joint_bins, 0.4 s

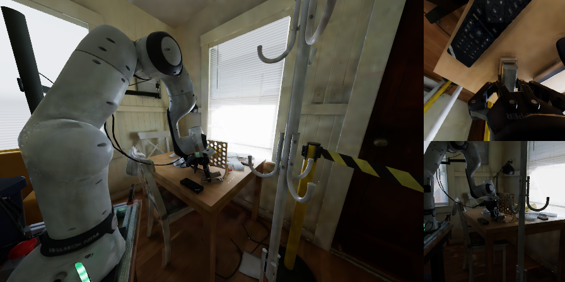R joints 33 28 -2 -129 -40 161 89, 479 288 25, 24 -10 -97, 32 95 -2, 37. Camera 176 -372 439, 42 88 -22, 90 -43 2

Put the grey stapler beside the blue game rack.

128 129 129 129 128 127 127 0
